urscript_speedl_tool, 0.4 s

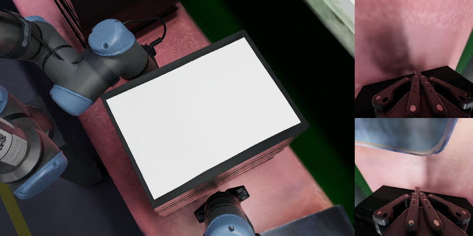R 99 804 74, 8 95 32, -87 22 -45, 0. L -13 804 299, 38 92 -12, 85 -30 43, 0. Camera 831, 0 95 32, 100 0 0

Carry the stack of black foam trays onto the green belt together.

speedl(in_tool([-0.004, 0.004, 0.009, 0.10, 0.01, -0.02]), a=5) # right
rq_move(254) # right
speedl(in_tool([-0.002, -0.002, 0.009, 0.00, 0.05, 0.00]), a=5) # left
rq_move(255) # left
